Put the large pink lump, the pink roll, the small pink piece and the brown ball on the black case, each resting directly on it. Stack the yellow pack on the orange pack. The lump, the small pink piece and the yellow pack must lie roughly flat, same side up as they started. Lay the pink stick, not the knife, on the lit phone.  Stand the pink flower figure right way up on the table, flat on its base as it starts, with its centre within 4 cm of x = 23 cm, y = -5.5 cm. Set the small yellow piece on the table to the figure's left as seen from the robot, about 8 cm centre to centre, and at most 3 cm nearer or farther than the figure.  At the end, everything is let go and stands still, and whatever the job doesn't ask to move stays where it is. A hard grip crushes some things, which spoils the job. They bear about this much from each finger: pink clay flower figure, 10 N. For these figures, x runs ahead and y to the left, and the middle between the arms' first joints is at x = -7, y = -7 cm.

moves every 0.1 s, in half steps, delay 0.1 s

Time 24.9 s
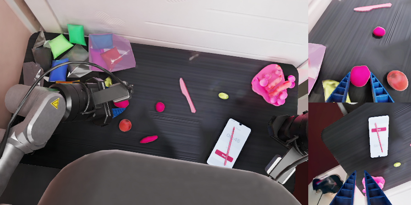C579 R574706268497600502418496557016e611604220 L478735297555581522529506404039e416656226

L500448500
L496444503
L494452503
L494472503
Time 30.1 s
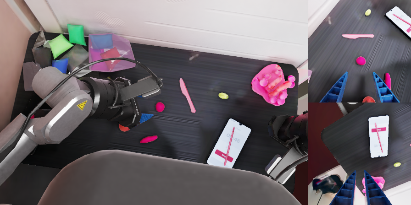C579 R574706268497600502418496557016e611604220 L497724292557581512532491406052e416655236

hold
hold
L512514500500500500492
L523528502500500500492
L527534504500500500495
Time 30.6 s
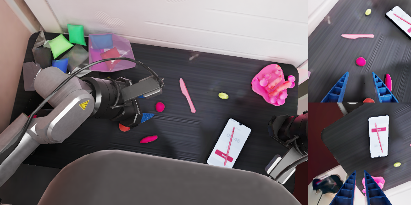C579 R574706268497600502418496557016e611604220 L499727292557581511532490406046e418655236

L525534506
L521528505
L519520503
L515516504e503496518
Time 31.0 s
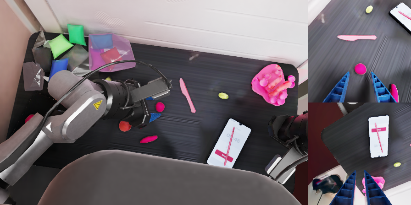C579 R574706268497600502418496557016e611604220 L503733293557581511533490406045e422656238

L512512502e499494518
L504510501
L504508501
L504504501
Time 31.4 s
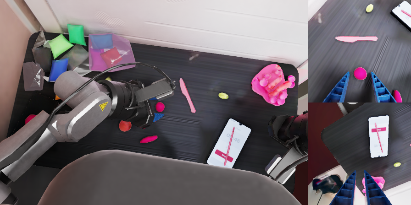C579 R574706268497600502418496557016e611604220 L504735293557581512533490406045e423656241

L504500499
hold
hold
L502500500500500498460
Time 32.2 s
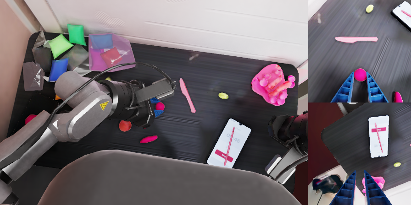C579 R574706268497600502418496557016e611604220 L505735294558581511532490406025e423656241

L500500500500500500476
L500474500
L500448500
L498444502
L496450501
L496472501
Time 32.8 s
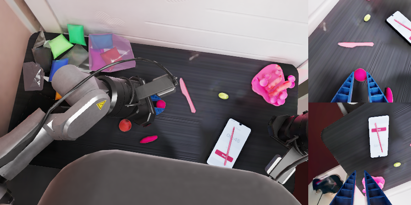C579 R574706268497600502418496557016e611604220 L505725293558581511532490406025e421655241

L498492502
L496502501
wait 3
L480500499500490500490
L464500500500478500490
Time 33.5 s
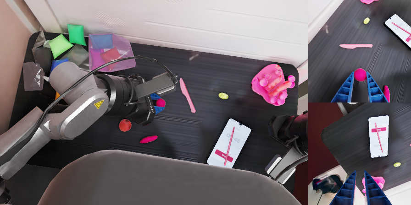C579 R574706268497600502418496557016e611604220 L504723294558581513535490407025e419655237

L431498497500460500490
L406494495500446500490
L385496490500438500490
L381494489500438500490
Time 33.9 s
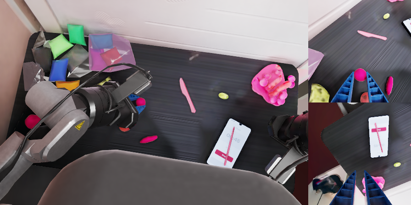C579 R574706268497600502418496557016e611604220 L486722294549581533566491425025e413655222

L375494490498440500490
L375492492500440500490
L371492491500444500490
L371492489500448498490
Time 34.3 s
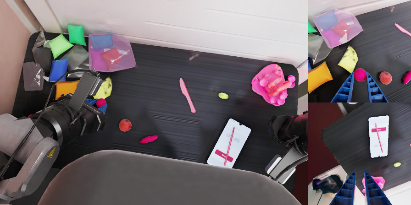C579 R574706268497600502418496557016e611604220 L460721292531581550591490459025e411651201

L369492493500456500490
L371492492500460500490
L390502494500472500490
L410514494500482500490
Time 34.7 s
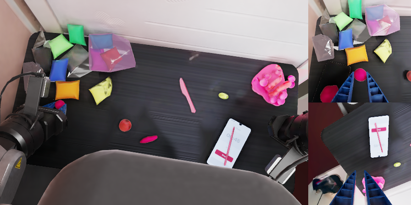C579 R574706268497600502418496557016e611604220 L435720291517581557598490485025e410647191

L446532494500490500490
L477544496
L498542498
L505532503
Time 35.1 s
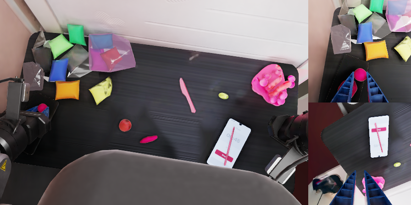C579 R574706268497600502418496557016e611604220 L427727290514581557599490490025e409646191

L507522503
L506518501
L507512503
L505508503e491500509
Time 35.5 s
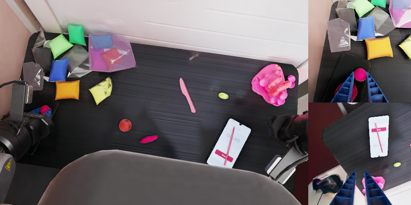C579 R574706268497600502418496557016e611604220 L427731290514581557599490490025e409647192

L505504503e491498508
hold
hold
hold
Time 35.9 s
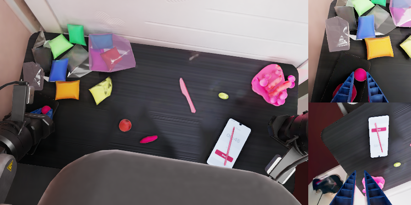C579 R574706268497600502418496557016e611604220 L428732291514581557599490490025e408647193

hold
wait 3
L500500500500500500514
L500498500500500500513
L500478500500500500511
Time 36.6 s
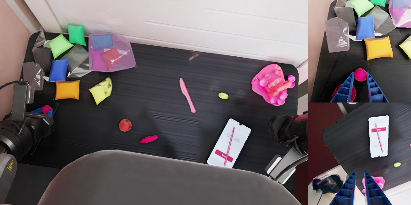C579 R574706268497600502418496557016e611604220 L428732291514581557599490490036e408646192

L500456500
L506432497
L513418492500502502500
L550450482500508502500
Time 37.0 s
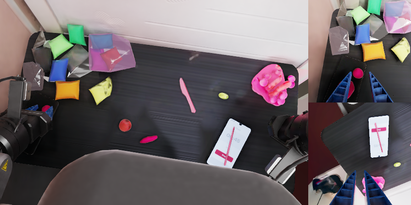C579 R574706268497600502418496557016e611604220 L430719291515581557599490489037e408645190

L581488473500514502500
L613512461500532502500
L621518460503546504500
L615520461503556506500
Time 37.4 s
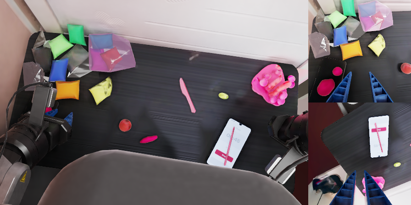C579 R574706268497600502418496557016e611604220 L450719284524581554595493468037e410645189

L606518467503560506500
L596514470503558506500e484514541
L591512473505554505500e495518541
L569510479503538504500
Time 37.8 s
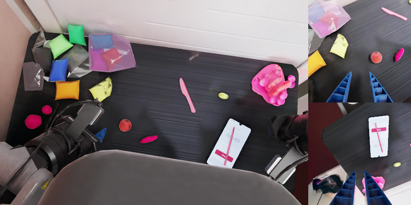C579 R574706268497600502418496557016e611604220 L470723278540581543574499432037e407647195

L548508486500526502500
L523504492500512500500
L508500497
hold
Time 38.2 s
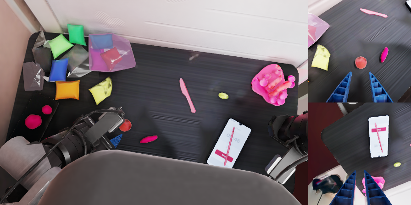C579 R574706268497600502418496557016e611604220 L476724276544581539566500425037e407649200

hold
hold
L509516505500500500513
L516530512500500500513
L521532519500500500507
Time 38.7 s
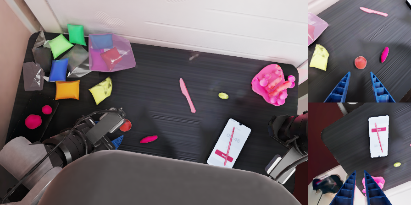C579 R574706268497600502418496557016e611604220 L477727277544581539566500425049e408650201

L521530519
L519526517
L516522514
L512514510
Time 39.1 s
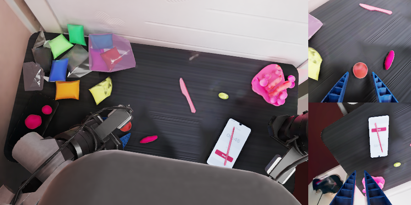C579 R574706268497600502418496557016e611604220 L480733280544581539566500425049e412653204

L511510508
L509508509
L507506507
L505502505
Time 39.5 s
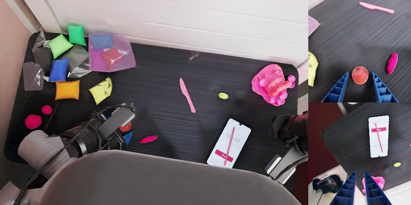C579 R574706268497600502418496557016e611604220 L481735281544581539566500425049e414654206

L505500503
L504500501
hold
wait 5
L500498502500500500460
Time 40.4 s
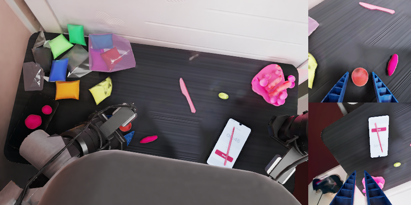C579 R574706268497600502418496557016e611604220 L482735281544581539566500425049e414654206

L500498502500500500460
L500500500500500500464
L500500500500500500475
L500500500500500500475
